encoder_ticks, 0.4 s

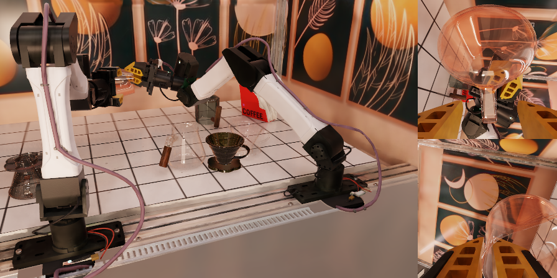R joints 28 146 107 62 -48 97, 513 95 222, 21 94 26, 23 21 -95, 6. L joints -11 98 47 44 31 -89, 449 133 197, 75 -66 -11, 11 -3 99, 55. Camera -615 256 467, 86 -33 -39, -36 -93 1
2372,3712,3263,2757,1500,3152,6,1928,3160,2579,2552,2396,1034,55

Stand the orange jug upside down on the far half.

2372,3712,3265,2756,1500,3152,0,1928,3160,2579,2552,2396,1034,14
